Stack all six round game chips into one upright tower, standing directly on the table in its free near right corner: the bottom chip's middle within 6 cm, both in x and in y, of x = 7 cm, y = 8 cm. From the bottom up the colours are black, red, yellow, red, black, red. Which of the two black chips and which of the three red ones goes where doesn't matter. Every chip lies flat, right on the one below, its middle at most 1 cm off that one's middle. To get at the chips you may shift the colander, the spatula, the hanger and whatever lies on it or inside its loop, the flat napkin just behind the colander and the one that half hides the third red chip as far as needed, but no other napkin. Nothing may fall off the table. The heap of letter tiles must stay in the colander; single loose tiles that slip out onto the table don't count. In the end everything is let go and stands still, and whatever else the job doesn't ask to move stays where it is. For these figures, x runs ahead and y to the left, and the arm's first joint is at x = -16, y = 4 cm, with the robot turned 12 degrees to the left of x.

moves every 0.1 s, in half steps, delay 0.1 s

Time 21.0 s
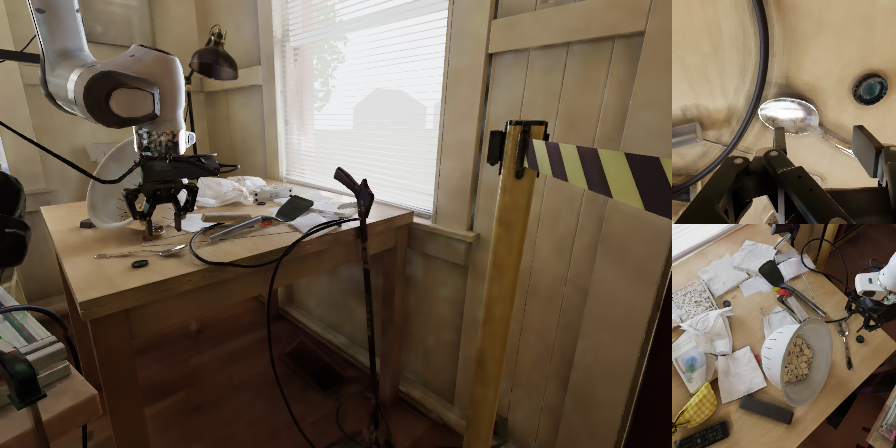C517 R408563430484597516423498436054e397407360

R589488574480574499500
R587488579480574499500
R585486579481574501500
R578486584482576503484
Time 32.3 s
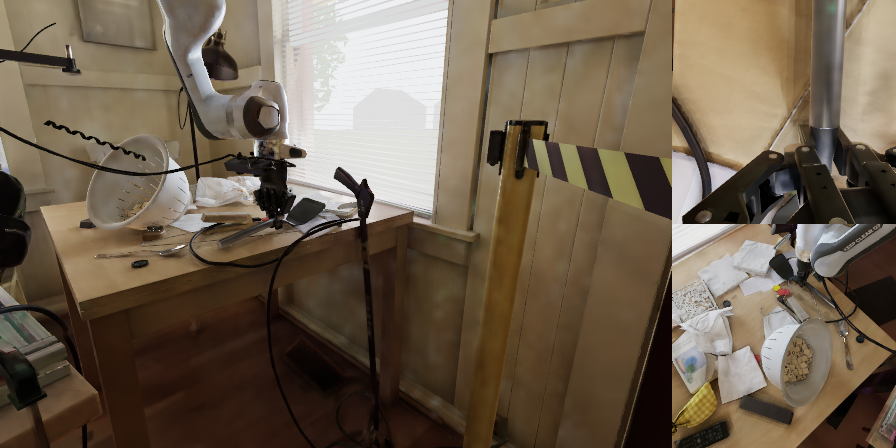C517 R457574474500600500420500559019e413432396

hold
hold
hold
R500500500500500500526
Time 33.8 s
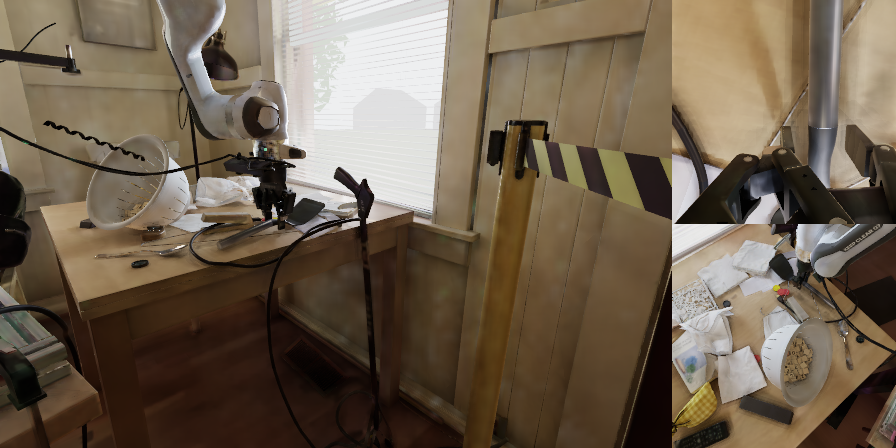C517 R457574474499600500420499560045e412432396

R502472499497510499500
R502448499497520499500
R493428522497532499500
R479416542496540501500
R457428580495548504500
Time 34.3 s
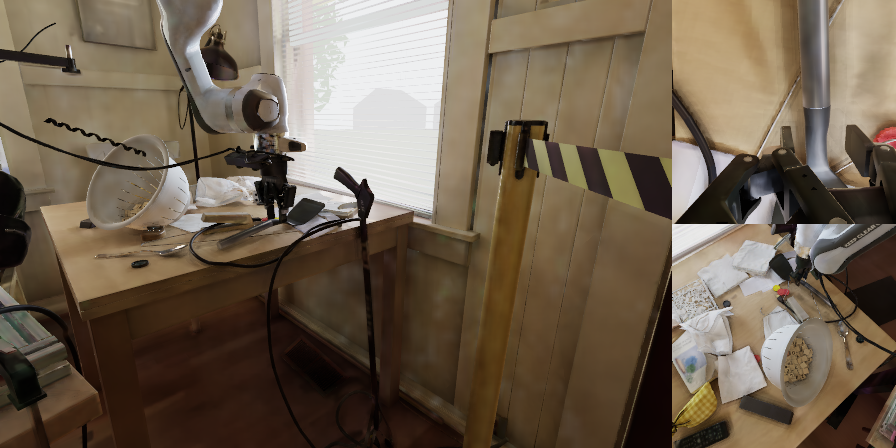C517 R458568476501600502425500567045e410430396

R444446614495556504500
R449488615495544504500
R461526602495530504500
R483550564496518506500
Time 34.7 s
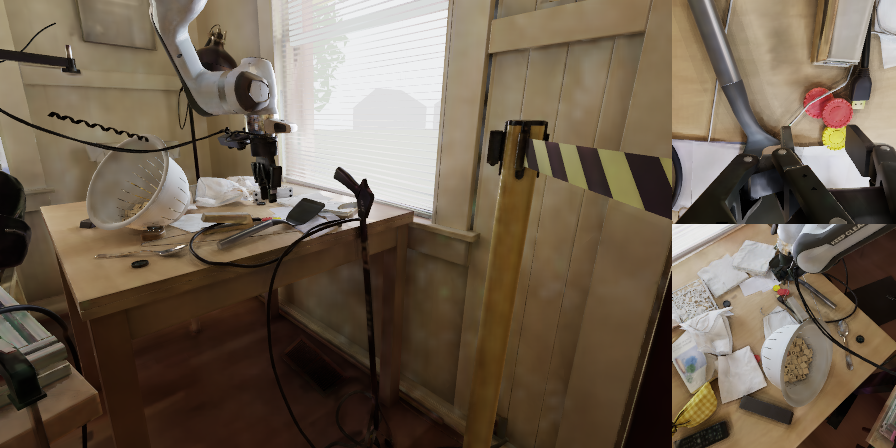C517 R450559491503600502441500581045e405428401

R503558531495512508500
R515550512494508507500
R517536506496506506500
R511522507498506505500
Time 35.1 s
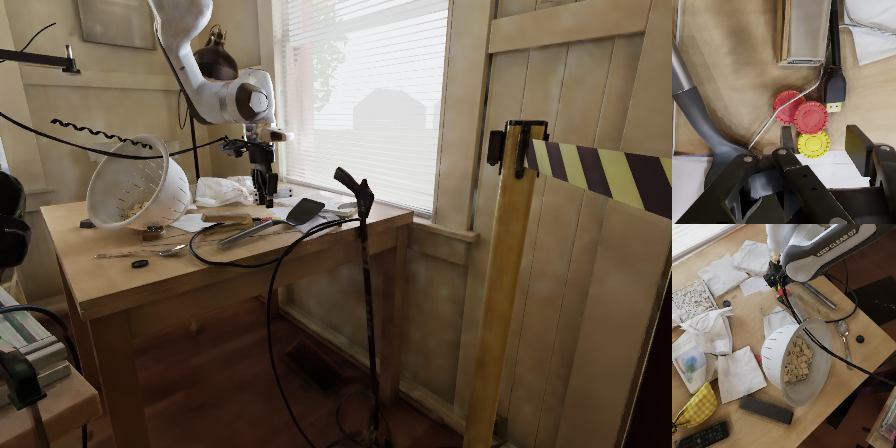C517 R448565496502600501445500583045e405433406

R507514508497504503500
R505510509497504503500
R505510507497504503500
R505510507497504503500
R503512508497504503500
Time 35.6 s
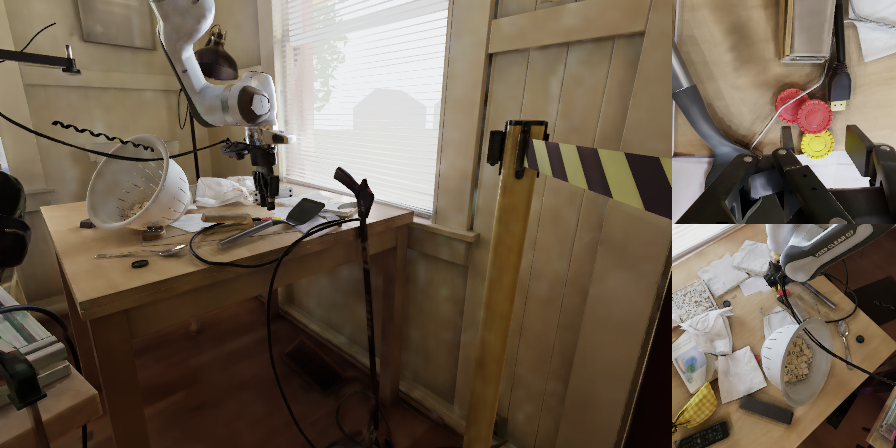C517 R449566496502600501445500584045e406435406

R502510506497504503500
R500508504
R499504503
hold
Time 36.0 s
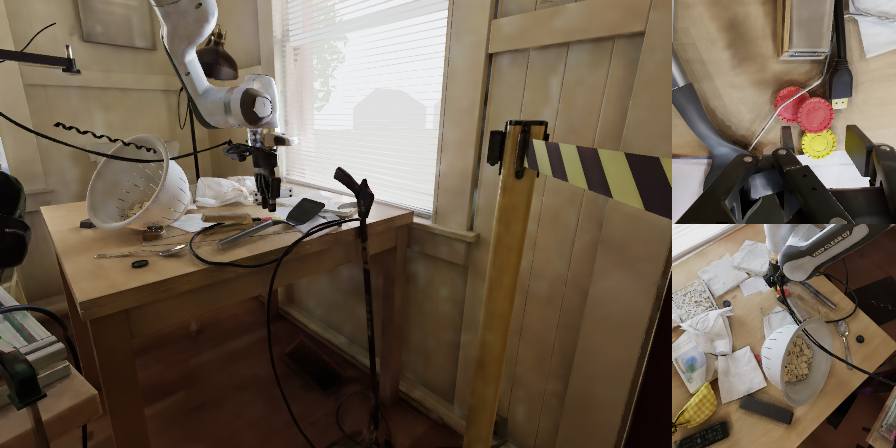C517 R449568497501600500446500584045e406436407

hold
R497496499
hold
hold
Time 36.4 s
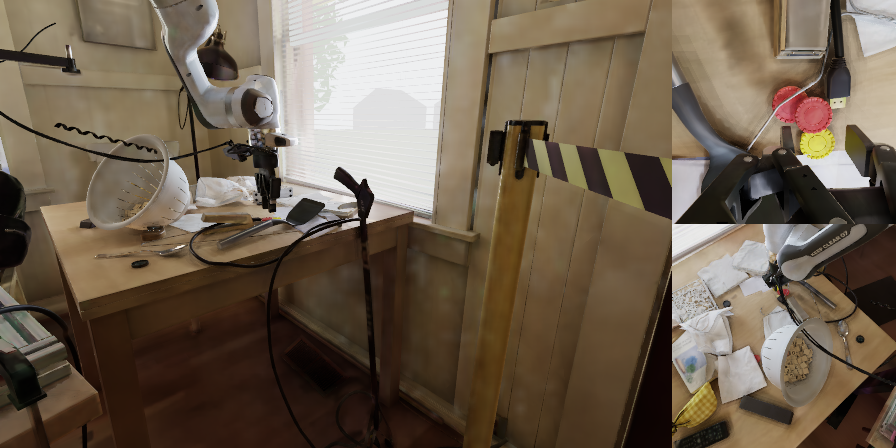C517 R449568497500600500447500585045e406437408

hold
hold
hold
hold
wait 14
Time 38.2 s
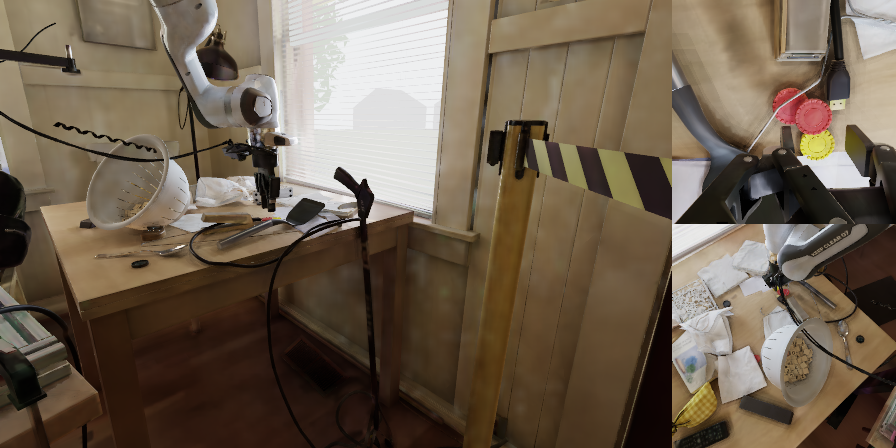C517 R449568497500600499447501585045e406436407

hold
R500510500
R500518500
R500530500
R501538502
R504542505
R507542508
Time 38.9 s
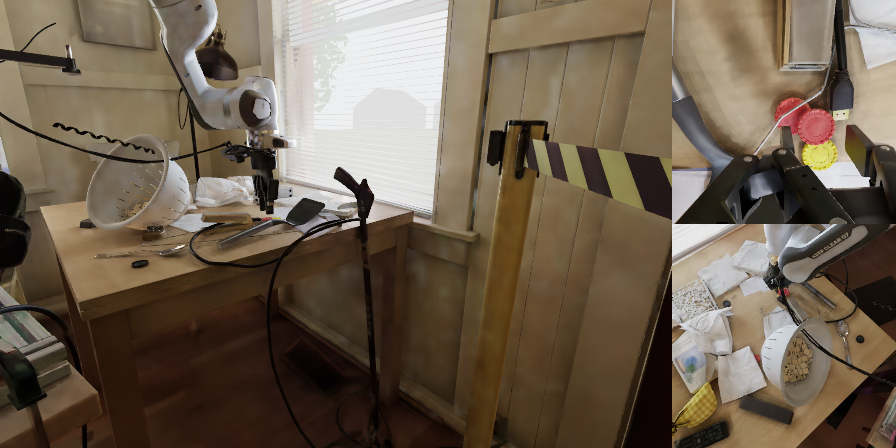C517 R447569495499600498447501585045e406437408

R510538511
R514532514
R514526516
R515524518505500496500
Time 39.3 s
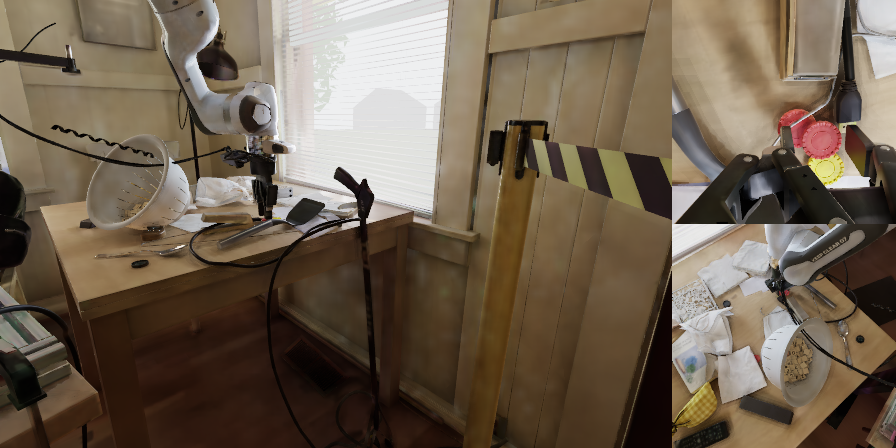C517 R447573494498600498447501585045e407438408

R515520518505500496500
R515520518505500496500
R515518518505500496500
R515518518505500496500
R514518516
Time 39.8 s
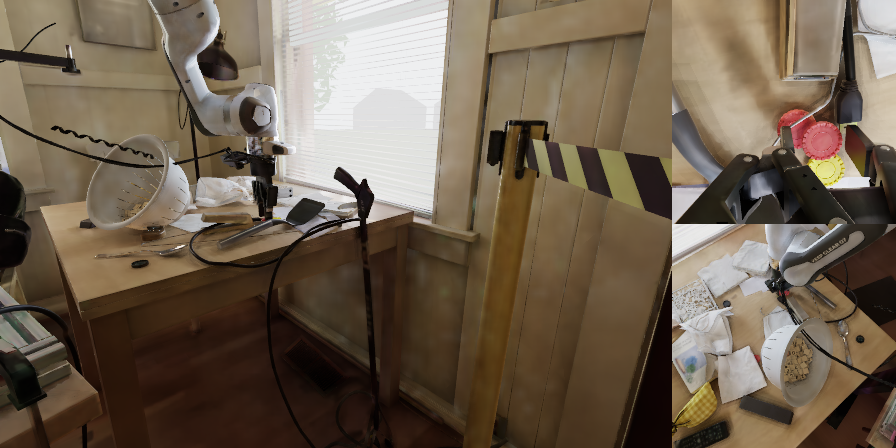C517 R447573495498600498447501585045e407439408

R511514513
R510508509
R505508507
R503508503
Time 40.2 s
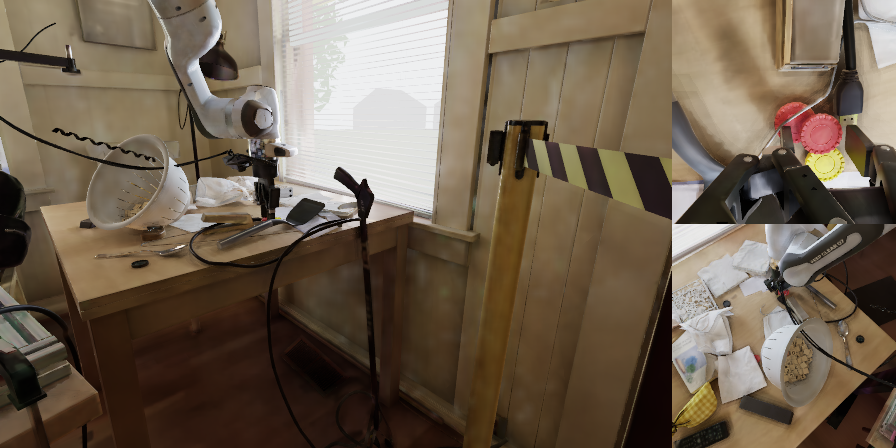C517 R448574496499600500447500585045e408440409

R501508502
R501506502
R500506500
R500506500
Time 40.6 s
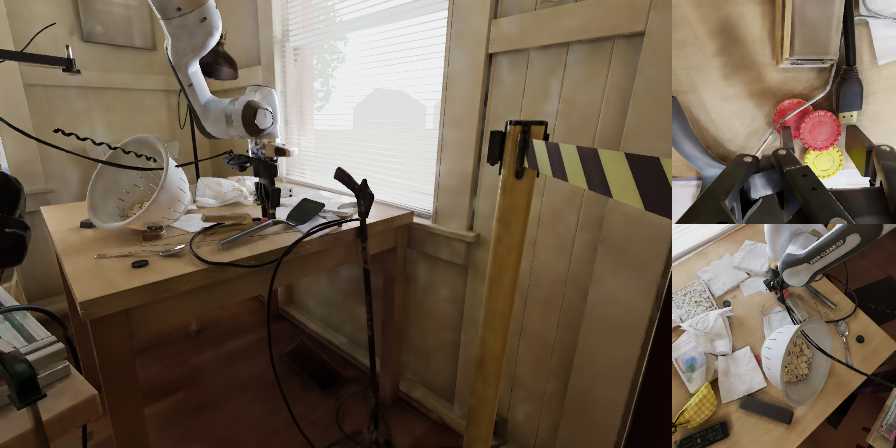C517 R449575497500600500447500585045e408440409

R499504496
R499502496
R499500496
R499500496498500501470
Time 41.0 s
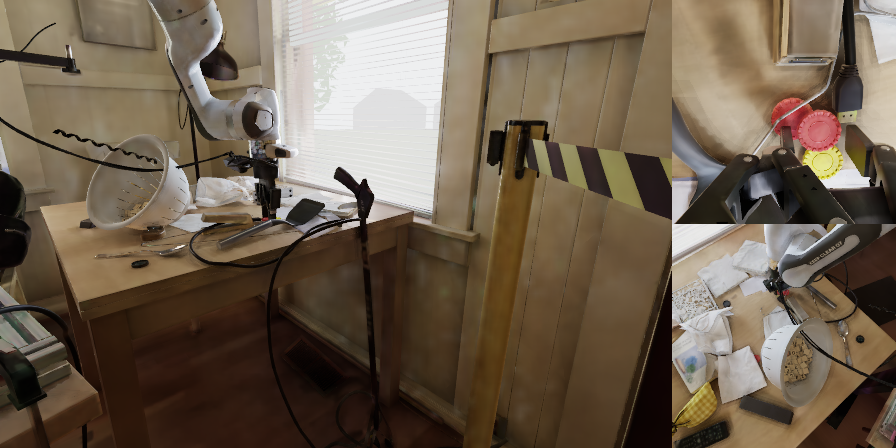C517 R449575497500600500446500584045e408441409

R499500496498500501470
R496502495498500501473
R492504495498500501484
R490504495498500501485
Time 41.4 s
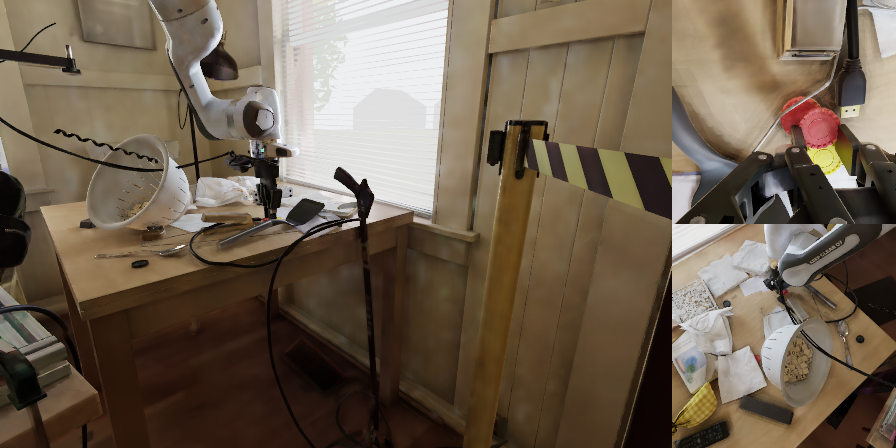C517 R450575497501600500446500584030e408441409

R490504495499500503485
R490504495499500503485
R490504495
R490504495
R490504495
R490504495
R490504495
R490504495
R490504495
R490504495
R490504495
R490504495
R490504495
R490504495
R490476495499498503490
R490450495499494503490
R477416468499488503490
R466382438499482503490
R445390382497476503490
R428408335495474504490
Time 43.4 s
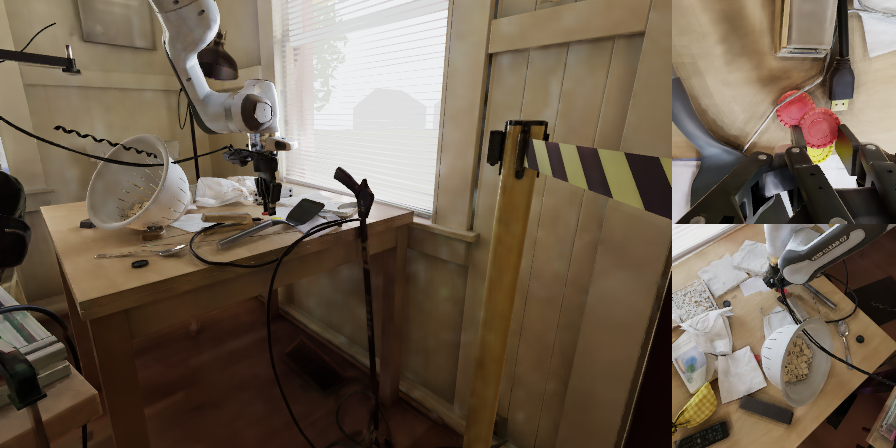C517 R449569497501600502443499582030e406436406

R416436303494474502490
R410458292498474501490
R408470291500472500490
R406476294500472500490
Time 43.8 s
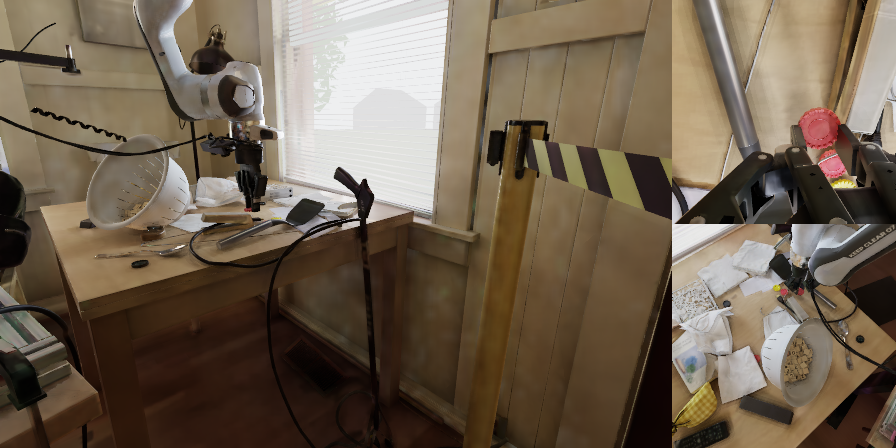C517 R441563475500600500434500575030e402421395

R399478301499472498490
R393478309499472498490
R379480323499472498490
R370484333499474496490
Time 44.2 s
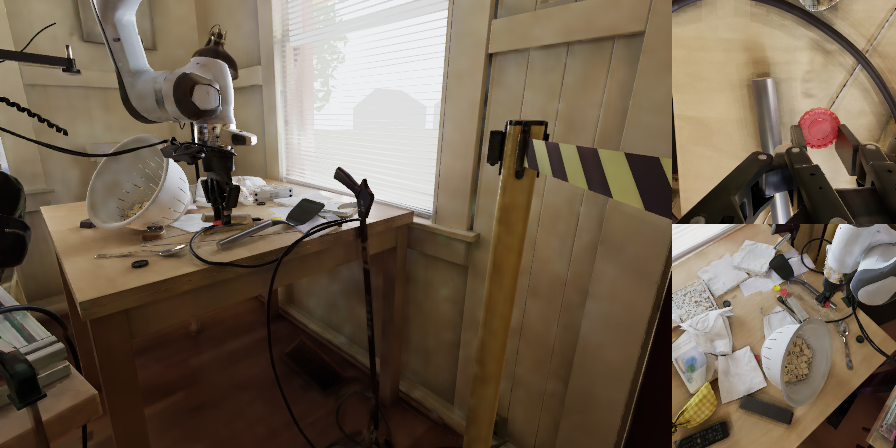C517 R428564450498600500425499566030e395411384

R368488340500480496490
R370494344500488494490
R396510364500492494490
R422524386498496494490
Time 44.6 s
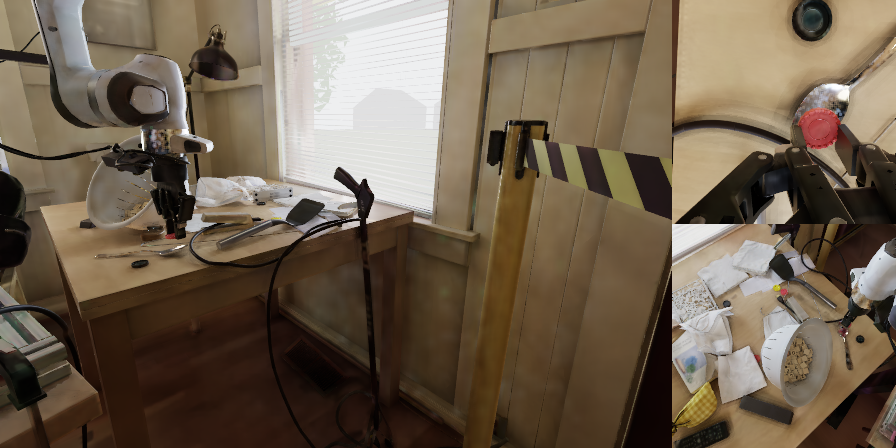C517 R408567431497600500419498559030e387405379

R455524425
R474520458e497506520
R487514483e498506522
R492510495
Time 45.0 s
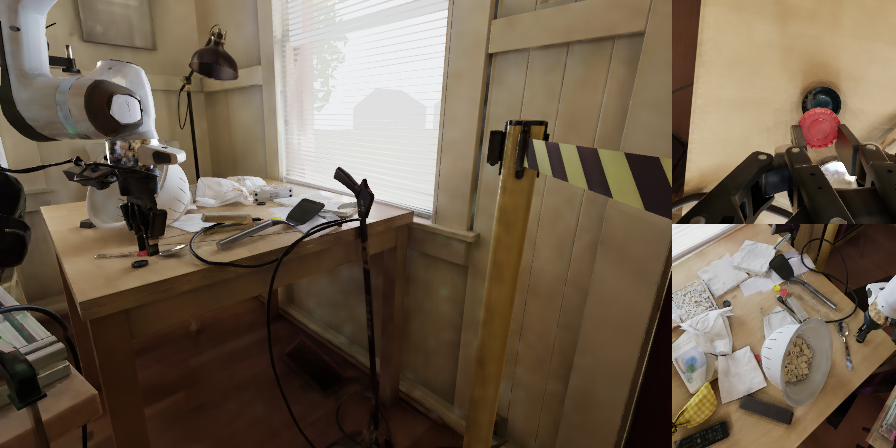C517 R402571419499600499419500558030e386405379

R493506498
R497504499
R499502498
R497500499
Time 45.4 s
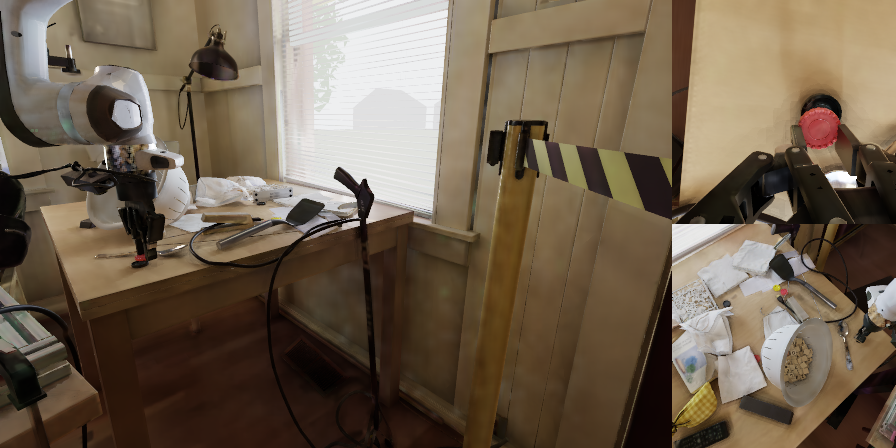C517 R401573419499600499419500558030e386406382

hold
R498496501
R498494501
R498494501
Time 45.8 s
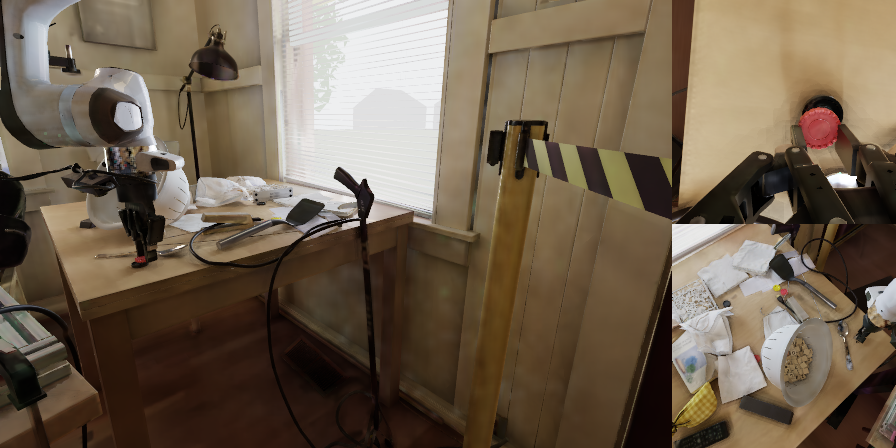C517 R401574419499600499419500558030e387407383

R497494499
R499494498
R499494498
R499494498
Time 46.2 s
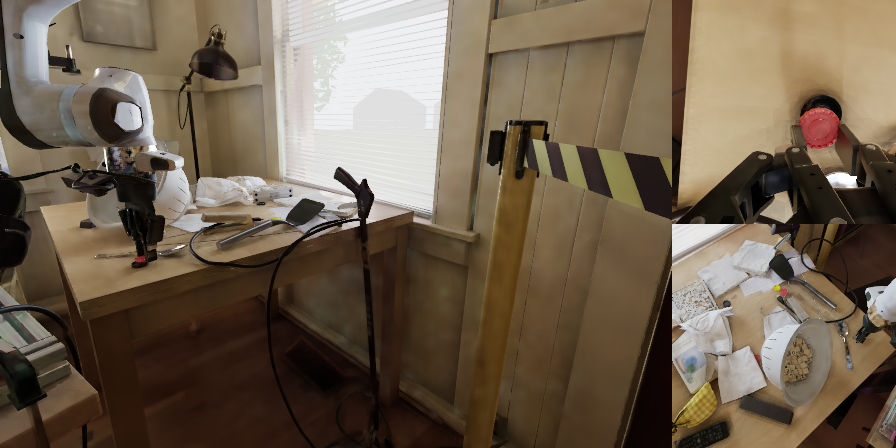C517 R401573419499600499419500558030e387407383

R499494498
R499494498
R499496498
R499496496
R497498497
R499498496
hold
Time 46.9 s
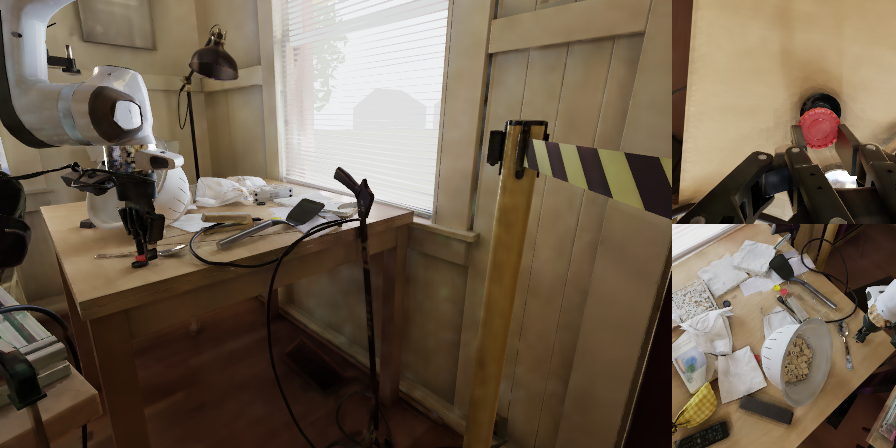C517 R401573419500600500419500558030e386407383

hold
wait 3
R497504497
R492506495
R489508493
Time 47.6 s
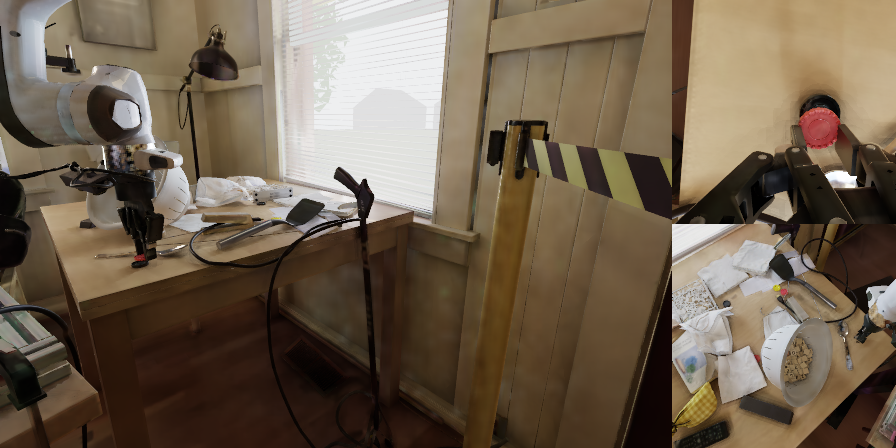C517 R401573419500600500419500558030e386406383

R489510498
R490510502
R493512505
R495512504
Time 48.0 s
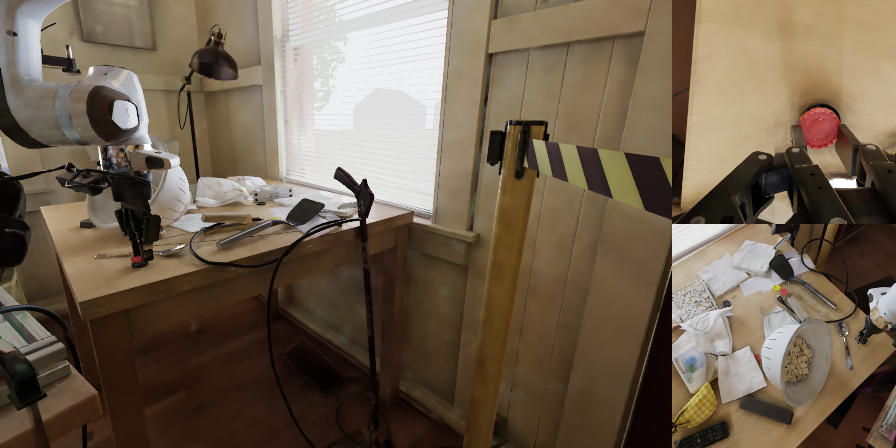C517 R400573418500600499419501558030e385406383

R497514503
R497514503
R495514504
R495512504
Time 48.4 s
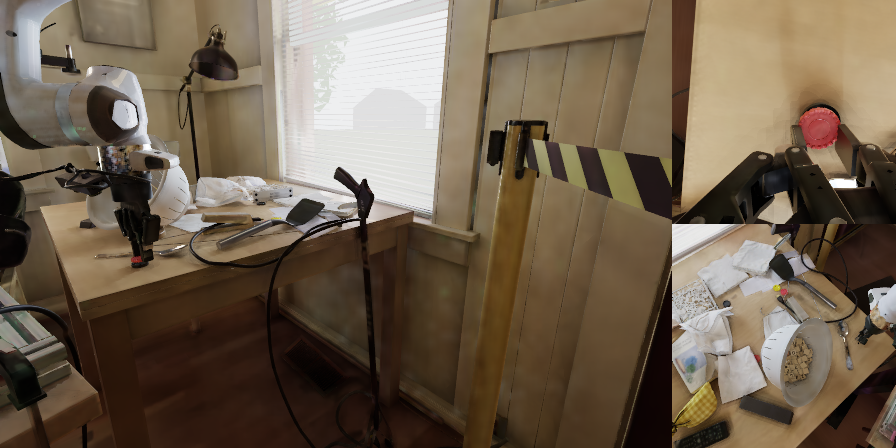C517 R400573418500600499419501559030e385406384

R495512504
R497512503
R501510504
R504506505
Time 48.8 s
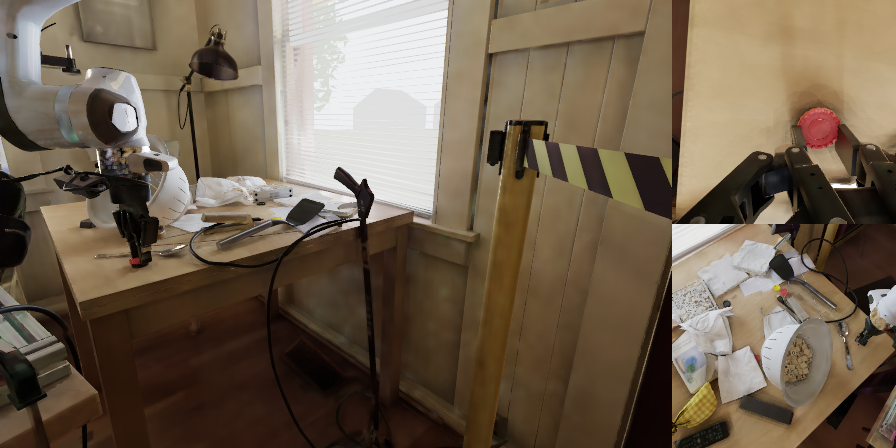C517 R398574418499600500419500559030e385407385

R507502506
R506500504
R503500503
hold
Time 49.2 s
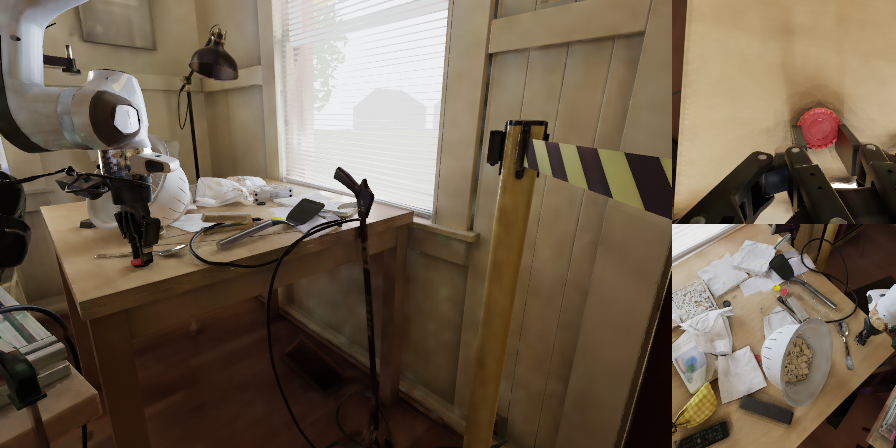C517 R399575418499600500419500559030e386408386

hold
hold
hold
R499500498499500498524
R499500498499500498524
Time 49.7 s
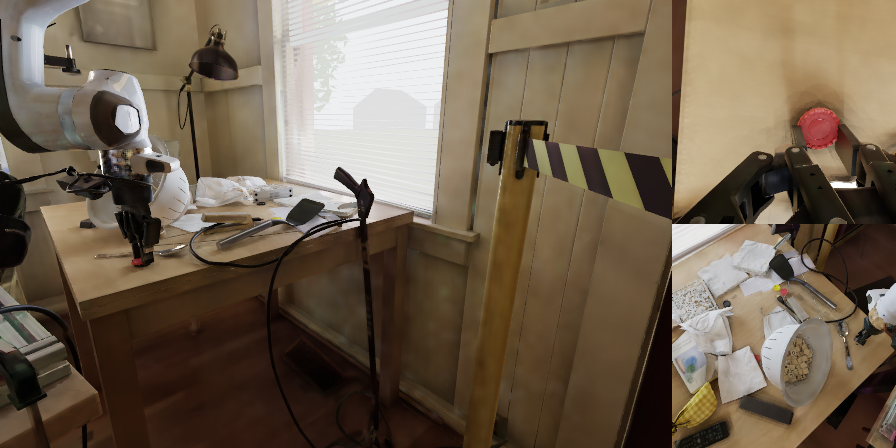C517 R399575419500600500419500558030e386408386

R499500498500500500524
R500500500500500500514
R502500499500500500505
hold
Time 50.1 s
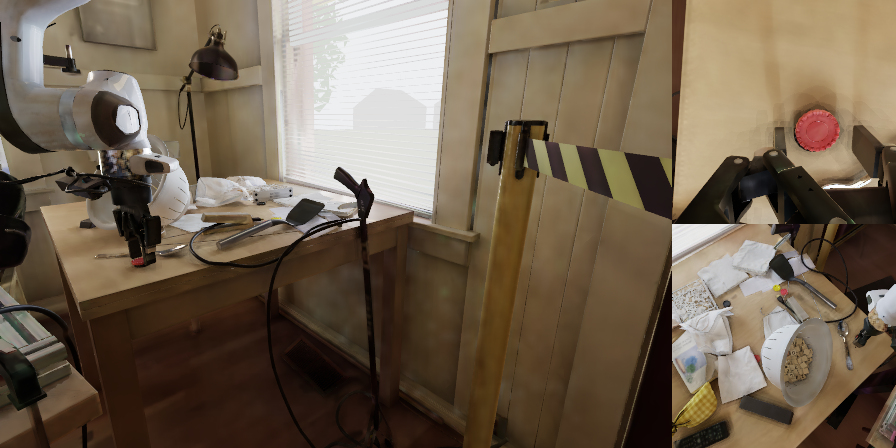C517 R399575418500600499419500558054e386408387

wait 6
R503482501500502500500
R505466502
R520442514500506500500
R538420522499506496500
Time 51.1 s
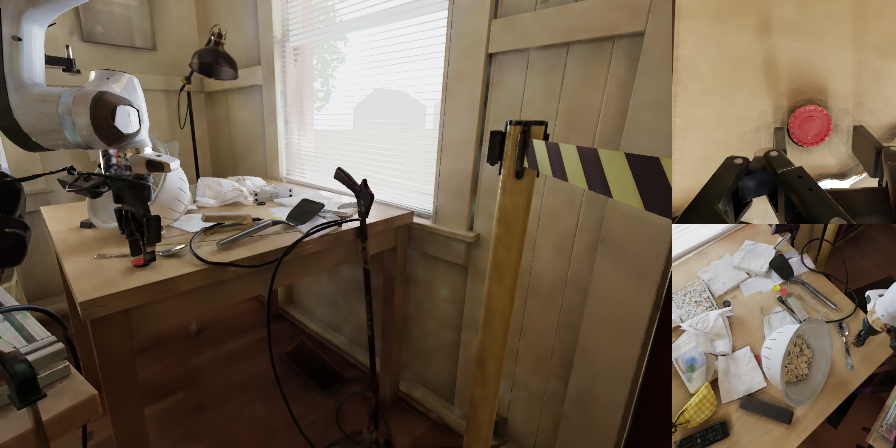C517 R399574421498600501420498560054e386407384

R568420541499508496500e437460434
R592426558496510495500e456474461
R611444576494510496500
R618464593495510498500
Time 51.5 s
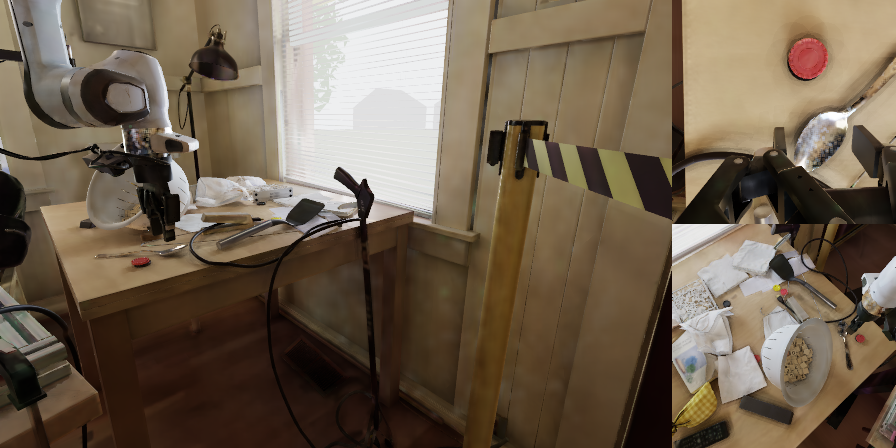C517 R409564429500600502424499565054e382403377

R611480610496512501500
R603494622496514506500
R589504636496516506500
R578510646496516506500
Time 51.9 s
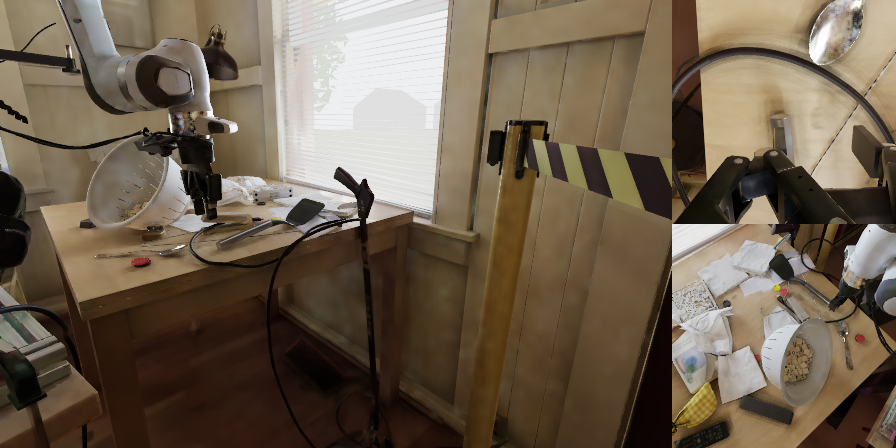C517 R426558445503600502428501570054e387406379

R565512657496516506500
R558512662493516505500
R558514662493516505492
R562516662494516502492
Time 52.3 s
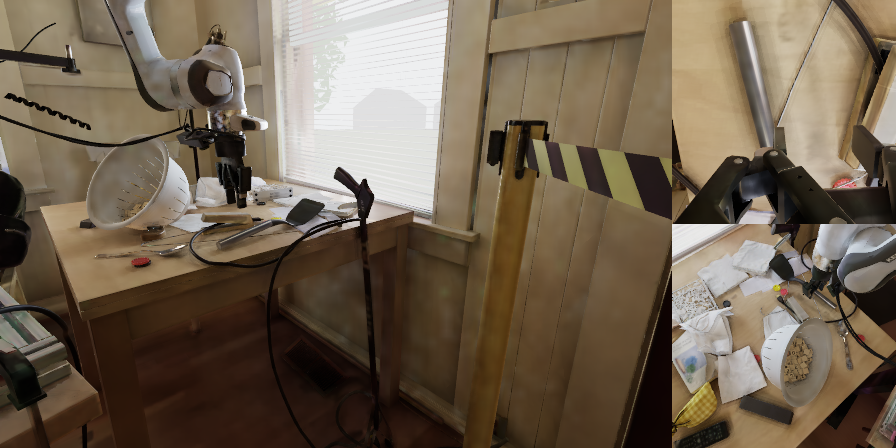C517 R437557467501600502434499575054e396414388

R567526659494516502494
R571536653494516502500
R562556626494512502500
R551570603494506502500
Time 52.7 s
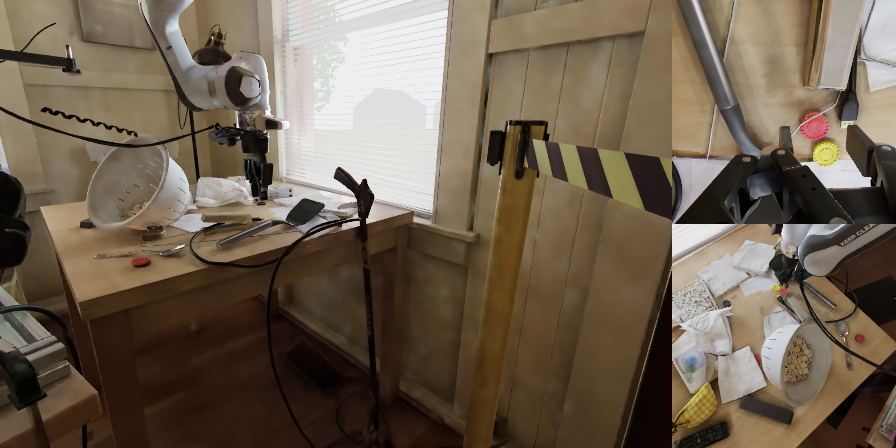C517 R447557489500600503441498580046e403425398

R531570565494504500500
R516560539494502500500e508566550
R505542519494500500500
R498524511493500498500
